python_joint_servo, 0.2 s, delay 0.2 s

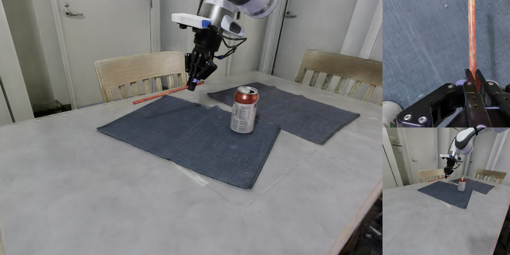R joints -40 55 49 -93 -26 134 106, 705 60 104, 7 34 -94, 99 -13 2, 8. Camera 192 509 328, 66 -59 -47, -65 -76 5
arm.servo_j([-0.707, 0.956, 0.852, -1.621, -0.449, 2.336, 1.854])
arm.gripper.move(0.008)

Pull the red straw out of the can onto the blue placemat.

arm.servo_j([-0.663, 1.109, 0.812, -1.511, -0.429, 2.375, 1.824])
arm.gripper.move(0.000)
